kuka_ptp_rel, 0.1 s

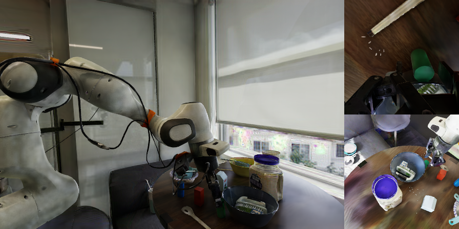R joints -53 -11 42 -132 1 137 19, 536 -115 64, 20 -14 -97, 50 87 -2, 54. Camera 156 -548 397, 44 90 -6, 90 -44 -2

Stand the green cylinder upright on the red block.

PTP_REL {A1 -0.02, A2 0.42, A3 0.01, A4 -0.14, A5 -0.37, A6 0.54, A7 0.32}
